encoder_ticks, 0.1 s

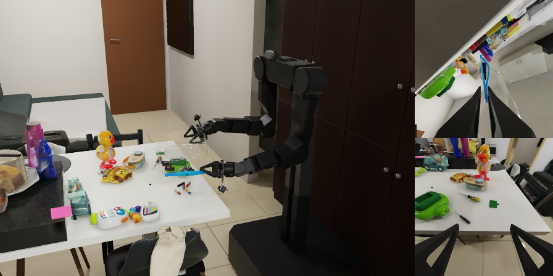R joints 5 6 -1 -104 -5 -1 31, 439 -238 82, 93 -1 -37, -1 -100 1, 99. L joints 2 10 10 84 130 12 -21, 491 136 71, 97 -23 7, 15 79 60, 12. Camera 1034 1684 820, -32 -88 -34, -94 34 0
2104,2115,2036,861,1987,2042,2401,99,2076,2163,2165,3005,3527,2188,1810,12

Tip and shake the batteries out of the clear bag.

2104,2115,2036,861,1987,2042,2401,99,2071,2160,2164,3012,3516,2185,1813,0
